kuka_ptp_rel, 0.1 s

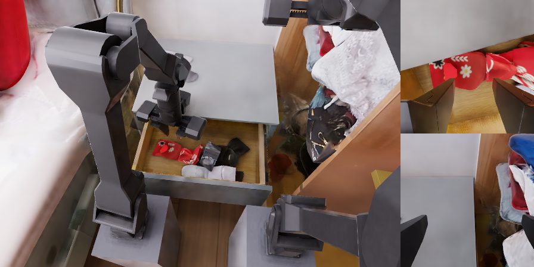R joints 1 70 74 -44 1 0, 353 -159 615, 77 -1 -64, -1 -100 1, 86. L joints -9 107 50 -35 0 7, 266 118 283, -4 0 -100, -28 -96 1, 35. Camera -108 0 879, 55 6 -84, 11 -99 0

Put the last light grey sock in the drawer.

R: GRIP(85.7)
L: PTP_REL {A1 0.00, A2 -0.78, A3 0.54, A4 -1.57, A5 0.00, A6 0.00}
L: GRIP(34.9)
